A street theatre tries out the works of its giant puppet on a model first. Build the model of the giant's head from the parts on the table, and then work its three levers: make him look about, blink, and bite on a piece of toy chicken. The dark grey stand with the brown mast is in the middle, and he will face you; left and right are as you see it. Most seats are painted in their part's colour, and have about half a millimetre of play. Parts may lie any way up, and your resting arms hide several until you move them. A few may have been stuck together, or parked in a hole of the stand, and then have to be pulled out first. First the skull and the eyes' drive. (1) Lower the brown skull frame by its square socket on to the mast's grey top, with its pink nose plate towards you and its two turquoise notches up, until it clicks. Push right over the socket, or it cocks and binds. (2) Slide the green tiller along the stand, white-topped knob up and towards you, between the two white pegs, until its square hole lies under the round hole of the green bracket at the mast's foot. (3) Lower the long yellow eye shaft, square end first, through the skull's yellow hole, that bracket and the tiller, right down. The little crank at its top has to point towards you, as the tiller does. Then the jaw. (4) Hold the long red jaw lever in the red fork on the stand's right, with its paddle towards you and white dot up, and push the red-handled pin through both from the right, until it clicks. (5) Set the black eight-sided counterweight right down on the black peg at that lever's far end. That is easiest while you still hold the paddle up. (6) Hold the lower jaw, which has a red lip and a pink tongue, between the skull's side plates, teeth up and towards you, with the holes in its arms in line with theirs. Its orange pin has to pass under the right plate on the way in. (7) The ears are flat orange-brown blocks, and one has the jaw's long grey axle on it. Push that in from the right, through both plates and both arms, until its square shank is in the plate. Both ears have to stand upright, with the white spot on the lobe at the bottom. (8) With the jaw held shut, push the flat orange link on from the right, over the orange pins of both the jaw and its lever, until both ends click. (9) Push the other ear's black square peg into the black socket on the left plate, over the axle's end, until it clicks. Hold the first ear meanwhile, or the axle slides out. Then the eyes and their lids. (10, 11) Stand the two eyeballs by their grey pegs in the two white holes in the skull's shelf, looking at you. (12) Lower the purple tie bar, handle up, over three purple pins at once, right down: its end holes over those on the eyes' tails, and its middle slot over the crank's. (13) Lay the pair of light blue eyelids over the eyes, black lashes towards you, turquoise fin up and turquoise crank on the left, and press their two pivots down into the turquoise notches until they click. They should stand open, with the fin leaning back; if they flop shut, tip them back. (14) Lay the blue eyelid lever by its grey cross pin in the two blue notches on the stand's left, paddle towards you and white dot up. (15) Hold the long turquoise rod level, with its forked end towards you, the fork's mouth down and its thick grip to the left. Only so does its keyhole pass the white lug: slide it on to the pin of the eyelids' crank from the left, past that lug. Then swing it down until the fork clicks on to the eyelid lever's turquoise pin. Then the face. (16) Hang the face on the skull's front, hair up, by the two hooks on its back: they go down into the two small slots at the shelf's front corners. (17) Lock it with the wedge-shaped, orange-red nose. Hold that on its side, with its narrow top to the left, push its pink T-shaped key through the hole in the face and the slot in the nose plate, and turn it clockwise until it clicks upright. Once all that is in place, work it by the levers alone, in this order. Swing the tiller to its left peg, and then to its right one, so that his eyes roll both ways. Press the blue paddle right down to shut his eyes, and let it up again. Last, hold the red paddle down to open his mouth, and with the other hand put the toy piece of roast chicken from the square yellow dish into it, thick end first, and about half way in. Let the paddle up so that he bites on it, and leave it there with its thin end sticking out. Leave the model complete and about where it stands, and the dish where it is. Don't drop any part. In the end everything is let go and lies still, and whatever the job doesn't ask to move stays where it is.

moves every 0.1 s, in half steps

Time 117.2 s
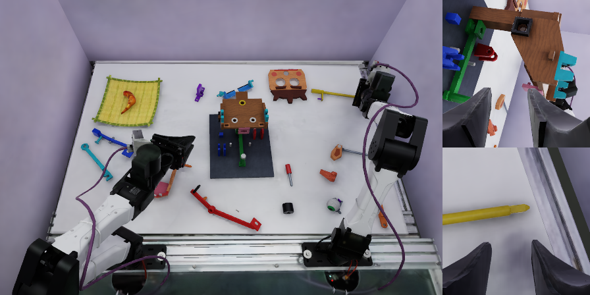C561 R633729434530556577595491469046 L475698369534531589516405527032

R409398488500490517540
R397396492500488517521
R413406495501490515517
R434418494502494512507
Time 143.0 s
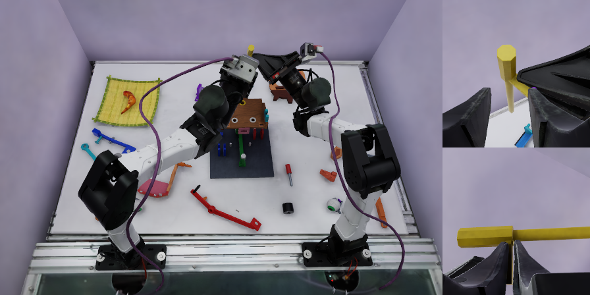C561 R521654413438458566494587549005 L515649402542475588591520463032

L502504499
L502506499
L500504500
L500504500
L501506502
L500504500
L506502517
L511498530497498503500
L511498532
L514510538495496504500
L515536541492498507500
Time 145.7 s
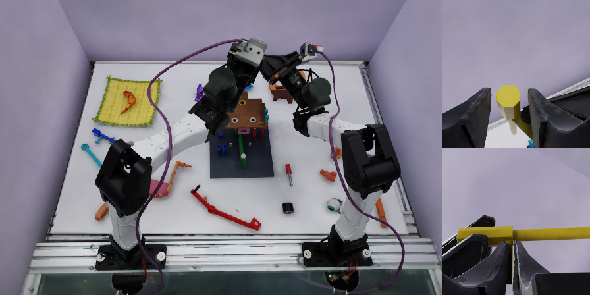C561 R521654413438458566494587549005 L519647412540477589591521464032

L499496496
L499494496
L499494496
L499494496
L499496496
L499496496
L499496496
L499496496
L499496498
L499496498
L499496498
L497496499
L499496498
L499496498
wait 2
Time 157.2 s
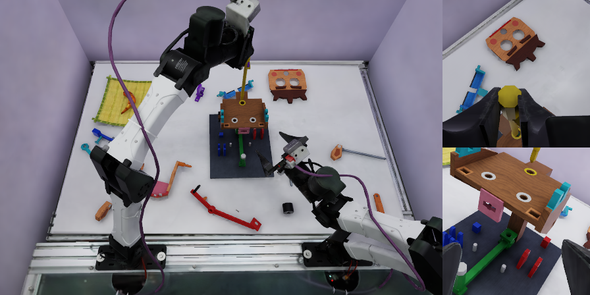C561 R531690363440488580579473555081 L516641405566528570573500431016

R505494502506504498500 L499490498
L499490498
L499490498
L499490498
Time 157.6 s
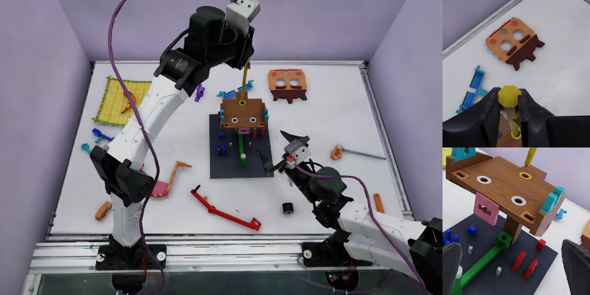C561 R531688363441487580579472554081 L516641405566528570573500431016

R498504501 L499492498
R498508501 L499492498
R498508501 L499492498
R498506501 L499492498
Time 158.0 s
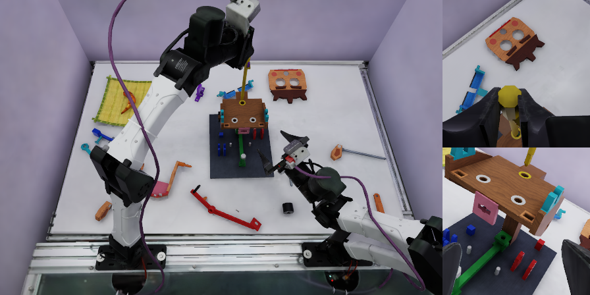C561 R531689364442487580580471553081 L516641405566528570573500431016

L499492498
L499492498
L499494498
L499494498
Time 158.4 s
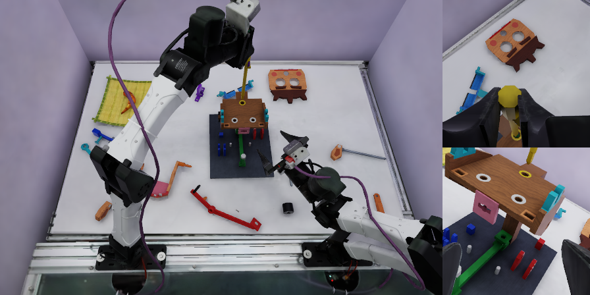C561 R531689364442487580579471553081 L517641405566528570573500431016

L499496498
hold
hold
hold
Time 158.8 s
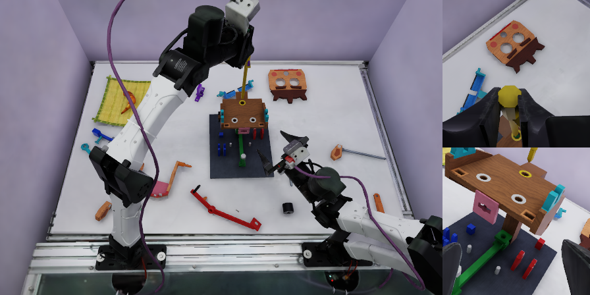C561 R531689364442487580579471553081 L516640405566527570573500431016

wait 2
L502502499502500499490
L501502497506502498490
L501510497
L502514499
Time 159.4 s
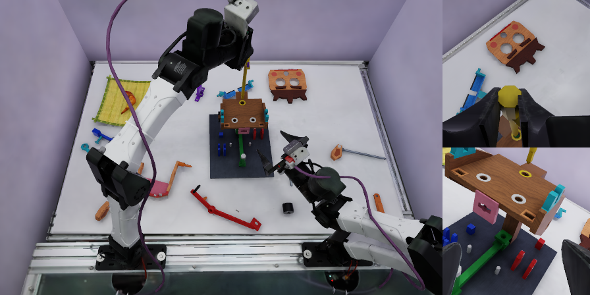C561 R531689364442487580579471553081 L516640404566526570573500431016

L505514502
L506516504
L505522502
L504522501
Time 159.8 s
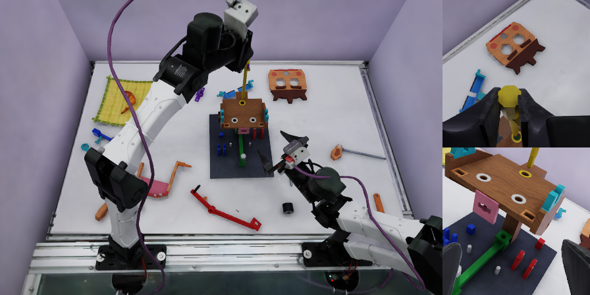C561 R531689364442487580579471553081 L516642404567525570573500431016

L503520501
L503518501
L503520501
L504522501
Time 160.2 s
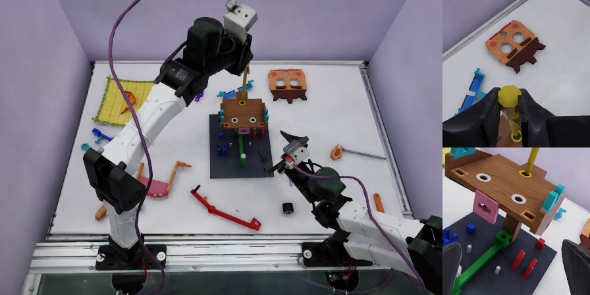C561 R531689364442487580579471553081 L516645404567524570573500431016

L502524499499500503490
L503526501
L503528503
L503528503
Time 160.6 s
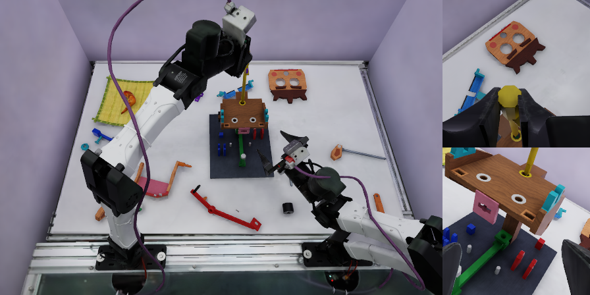C561 R531689364442487580579471553081 L516645404567523571573500431016

L504526505495500504490
L504526505495500504490
L505526507495500504490
L504526505495500504490
L504526505495500504490
L504526505495500504490
L504526505495500504490
L500500500500500500490
hold
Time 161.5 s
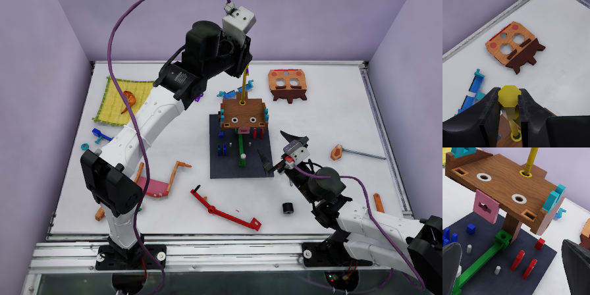C561 R531689364442487580579471553081 L516645404567523571573500431016

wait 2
L497500497497500503490
L496498495493500505490
L501480497493500505490
L509464501495502504490
L509462501
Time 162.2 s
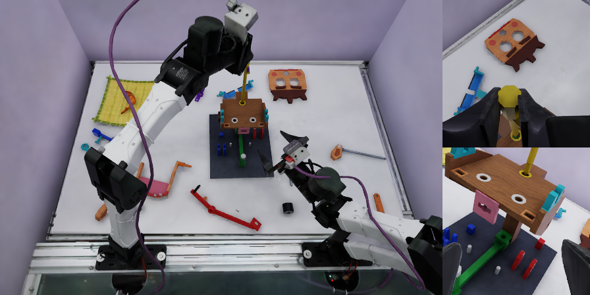C561 R531689364442487580579471553081 L517644405567526570572500431016

L502468495
L497480491
L497482491
L499476492
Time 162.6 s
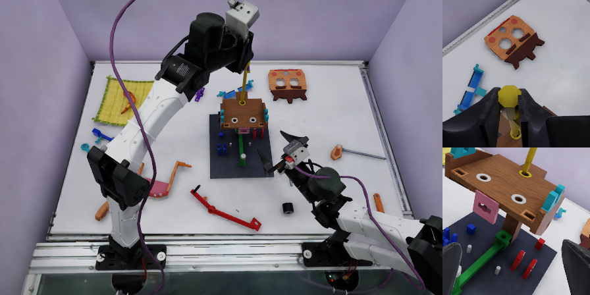C561 R531689364442487580579471553081 L516644405566528569573499431016

L500472494
L501474496
L501482496
L501496497
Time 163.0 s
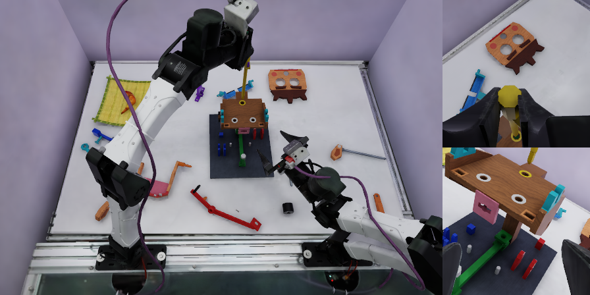C561 R531689364442487580579471553081 L516640404567525570573500431016

L501504497
L502504499
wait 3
L502502499
L504504501501500497490
L504510501
